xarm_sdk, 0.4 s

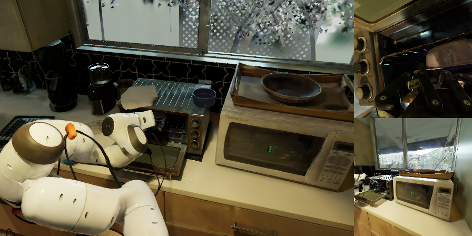R 521 181 192, 87 -18 -45, 30 93 20, 25. Camera -362 -245 862, 77 30 -56, 36 -93 0
arm.set_servo_cartesian([521.4, 181.4, 192.4, 156.6, 60.4, 141.9])
arm.set_gripper_position(239)

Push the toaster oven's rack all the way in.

arm.set_servo_cartesian([507.5, 178.9, 198.0, 156.9, 60.5, 142.0])
arm.set_gripper_position(235)
